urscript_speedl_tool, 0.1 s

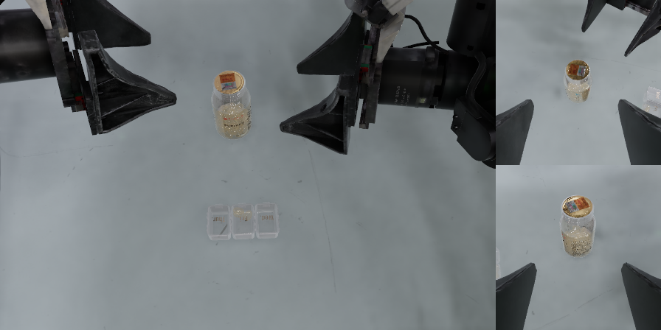R 49 362 292, -95 18 26, 27 0 96, 85. L -107 298 283, 89 26 38, 39 1 -92, 84. Camera 459, -2 88 48, 100 3 0

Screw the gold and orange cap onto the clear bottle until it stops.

speedl(in_tool([0.000, 0.000, 0.000, 0.00, 0.00, 0.00]), a=5) # right
rq_move(0) # right
speedl(in_tool([0.000, 0.000, 0.000, 0.00, 0.00, 0.00]), a=5) # left
rq_move(0) # left
